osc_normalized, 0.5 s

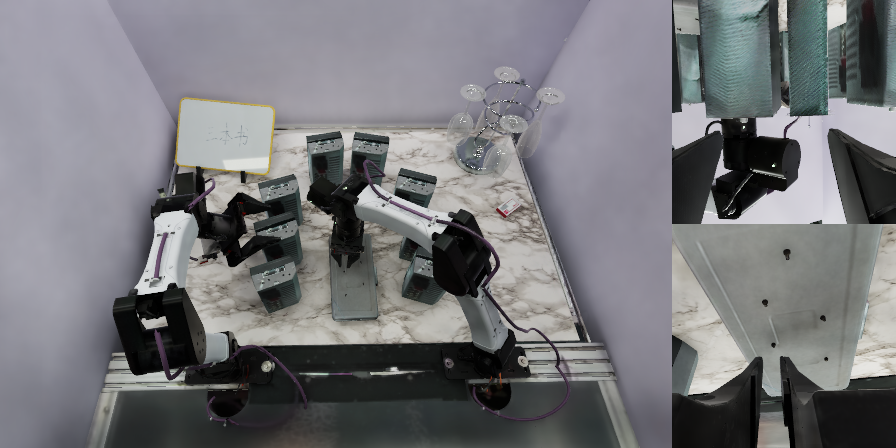R 241 25 78, 0 0 -100, -14 -99 0, 17. L 285 205 191, 24 -66 -71, 94 33 1, 87. Camera -146 61 940, 50 -1 -87, -2 -100 1

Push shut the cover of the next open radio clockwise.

[0.000, 0.000, 0.000, 0.000, 0.000, 0.000, 0.62, 0.000, 0.002, -0.109, 0.000, 0.000, 0.000, -0.94]
